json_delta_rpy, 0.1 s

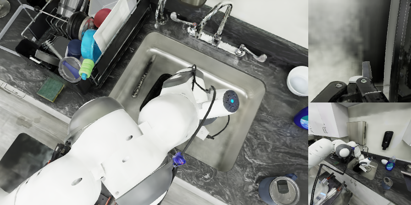R 576 -172 -106, 0 40 -92, 2 92 40, 44. Camera 255 -222 943, 26 15 -95, 48 -88 0

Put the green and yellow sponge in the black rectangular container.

{"arm": {"position": {"x": 0.4, "y": -0.2, "z": 0.0}, "grip": 0.50}}
